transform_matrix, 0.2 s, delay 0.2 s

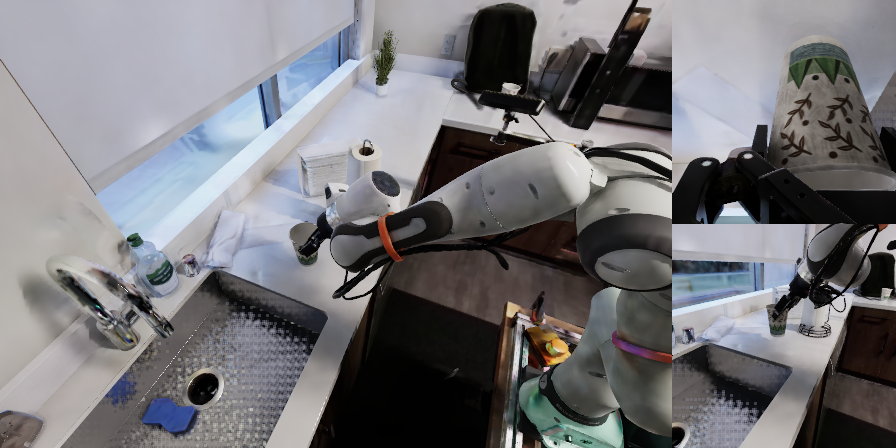R 712 -52 129, 58 1 -81, -2 100 0, 80. Camera 375 446 805, 31 -63 -71, -89 -45 0
matrix: -0.812 -0.025 0.583 0.712 -0.021 1.000 0.014 -0.052 -0.583 0.000 -0.812 0.129; gripper: 0.080

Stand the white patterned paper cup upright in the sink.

matrix: -0.812 -0.025 0.584 0.746 -0.020 1.000 0.015 0.005 -0.584 0.001 -0.812 0.128; gripper: 0.081
